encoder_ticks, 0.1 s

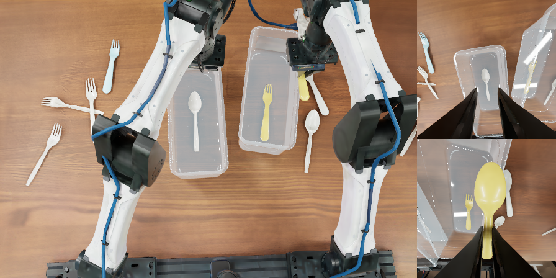R joints 8 135 131 -90 0 6, 436 -200 136, -7 -1 -100, 1 -100 1, 13. L joints -29 136 143 -86 -5 -20, 444 39 173, 19 -1 -98, -11 -99 -1, 34. Camera 39 55 899, 30 -4 -95, -4 -100 3
2134,3585,3540,1025,2053,2116,13,1722,3596,3679,1067,1990,1824,34

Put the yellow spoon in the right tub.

2199,3522,3484,1056,2045,2272,0,1830,3587,3668,1061,2017,1953,34
